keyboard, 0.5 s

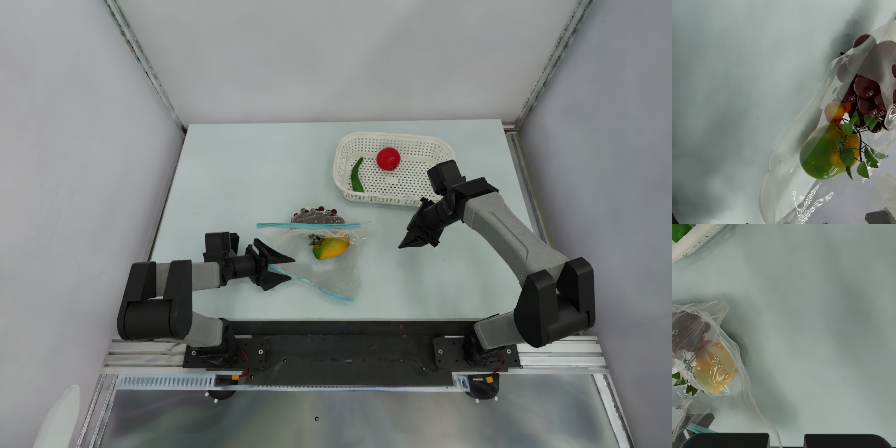R 134 808 404, -43 89 14, 75 44 -49, 0. L -155 906 384, 77 52 36, 26 -78 57, 54. Camera 955, -3 87 50, 100 3 0

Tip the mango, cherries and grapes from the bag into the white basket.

L> a1 x54
